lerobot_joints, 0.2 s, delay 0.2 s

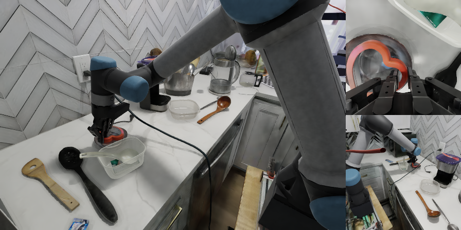R joints -173 -54 93 -135 -83 169, 659 252 54, 11 14 -98, -33 94 10, 14. Camera 143 507 472, 50 -70 -52, -80 -60 3
{"j1.pos": -172.7, "j2.pos": -54.5, "j3.pos": 92.5, "j4.pos": -135.1, "j5.pos": -82.7, "j6.pos": 169.1, "grip.pos": 17}

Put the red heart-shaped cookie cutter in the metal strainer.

{"j1.pos": -172.7, "j2.pos": -54.5, "j3.pos": 92.6, "j4.pos": -135.1, "j5.pos": -82.7, "j6.pos": 169.1, "grip.pos": 40}
